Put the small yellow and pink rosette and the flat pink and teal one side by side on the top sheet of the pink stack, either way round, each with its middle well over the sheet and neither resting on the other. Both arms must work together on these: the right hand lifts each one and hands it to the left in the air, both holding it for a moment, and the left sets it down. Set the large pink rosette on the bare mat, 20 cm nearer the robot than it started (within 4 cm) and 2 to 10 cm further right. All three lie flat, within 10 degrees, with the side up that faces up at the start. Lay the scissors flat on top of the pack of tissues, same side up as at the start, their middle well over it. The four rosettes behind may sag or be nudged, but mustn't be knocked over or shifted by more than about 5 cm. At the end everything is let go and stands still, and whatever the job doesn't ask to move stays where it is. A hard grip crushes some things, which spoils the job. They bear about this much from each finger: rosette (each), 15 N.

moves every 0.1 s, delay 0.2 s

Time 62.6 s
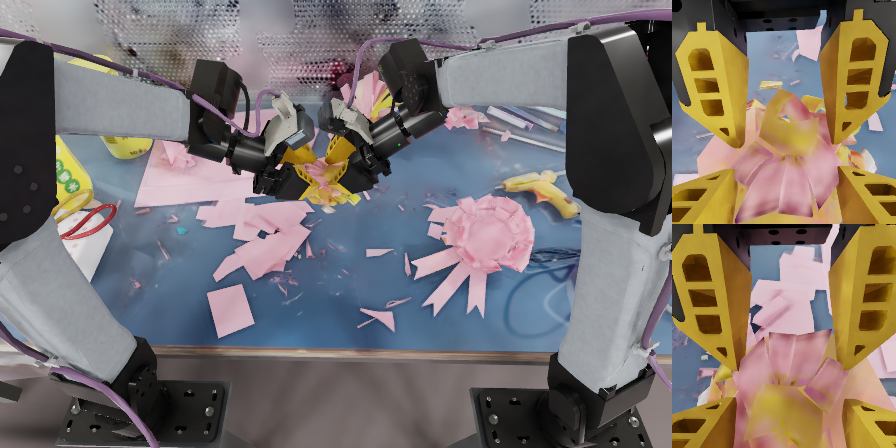C554 R496611359422562491489501599048 L492609360585551510509504400048

hold
R500499501500500501525
R500499501500500501525
R500499500500500501514
L500497502
L501497502
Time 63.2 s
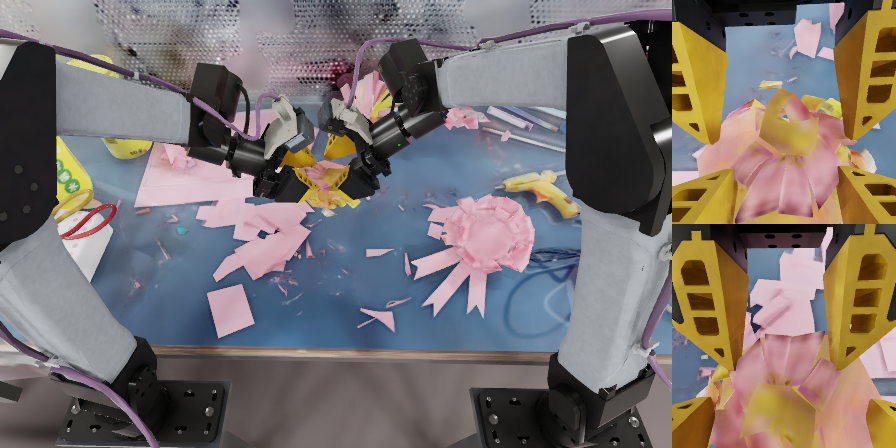C554 R496612359422562491489501599072 L492611359585552509509503400048

L501497502
R500499500 L501497502
R500497500 L500497502
R504490500 L500497502
R508484500 L500497502
R520474501499499500500 L497497502
R531466503 L494497502
R541459506 L486497502501499500500
